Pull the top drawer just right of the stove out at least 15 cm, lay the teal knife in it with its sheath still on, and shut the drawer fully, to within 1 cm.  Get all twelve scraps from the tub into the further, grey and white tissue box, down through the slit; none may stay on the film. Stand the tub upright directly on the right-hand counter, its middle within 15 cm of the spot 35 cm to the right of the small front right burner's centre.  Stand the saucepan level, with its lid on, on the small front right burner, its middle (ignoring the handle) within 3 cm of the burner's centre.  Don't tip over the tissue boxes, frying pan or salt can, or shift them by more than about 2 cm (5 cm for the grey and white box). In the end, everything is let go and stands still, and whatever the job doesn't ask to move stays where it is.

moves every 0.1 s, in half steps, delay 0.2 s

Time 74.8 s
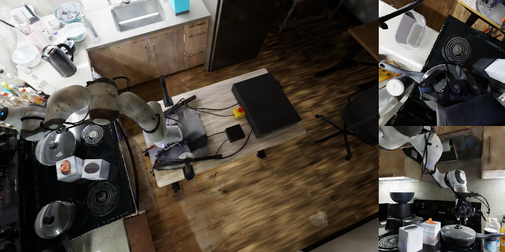C567 R300771359515597518576500435030e406674356

R507476426487470509500
R506476423487462506500
R506478413488452504500
R505480406488448504500
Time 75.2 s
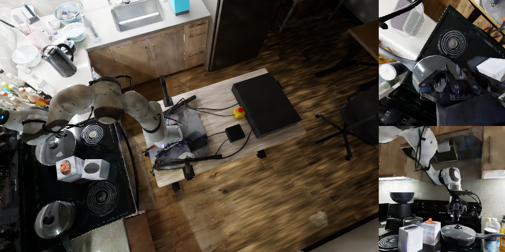C567 R302767348509599513584499446030e411670355

R505482403488446504500
R505484403489446502500
R505488403489446502500
R505490403489446502500
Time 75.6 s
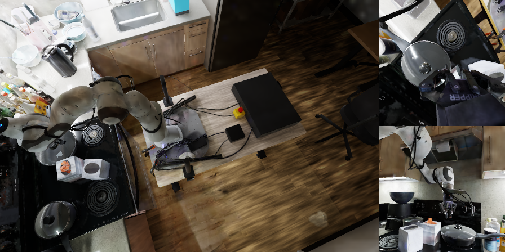C567 R304765334505599510595498470030e415669354

R505492403488446504500
R503492402488446504500
R498492432491462504500
R498492437492464502500
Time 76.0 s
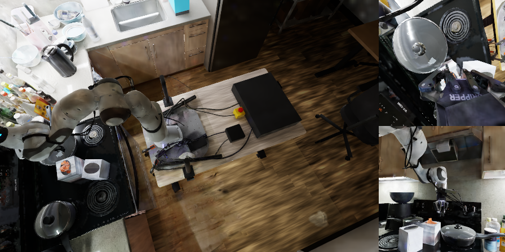C567 R307764320503600507600497498030e416669352

R496492443492466502500
R494492442489466502500
R491492454492476502500
R491492459492480502500
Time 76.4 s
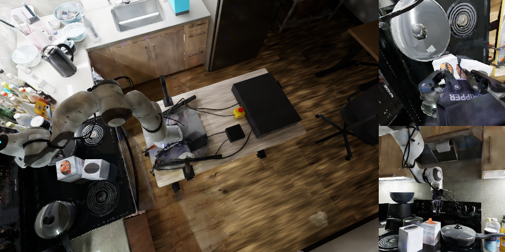C567 R309764310502600505599498517030e417668350

R490492460493482503500
R487492461492482502500
R489494462493484503500
R487494465494486501500
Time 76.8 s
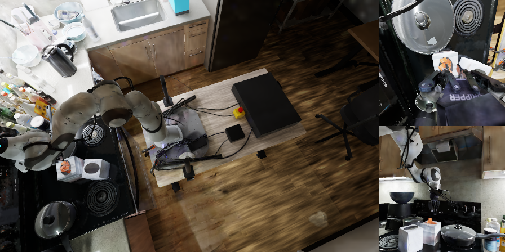C567 R310763306501600503596498528030e417668350

R486494467494488501500
R486494467494488501500
R484494466493488500500
R482494472493492500500
